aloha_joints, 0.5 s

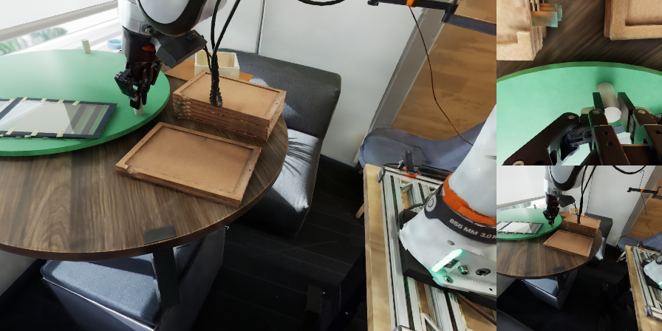R joints -8 27 11 -103 -7 143 2, 706 20 61, 21 1 -98, -6 100 0, 21. Camera 295 485 391, 21 -74 -65, -93 -36 12
[-0.145, 0.473, 0.186, -1.804, -0.130, 2.498, 0.041, 0.24]

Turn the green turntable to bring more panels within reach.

[-0.323, 0.554, 0.225, -1.675, -0.060, 2.449, -0.323, 0.00]
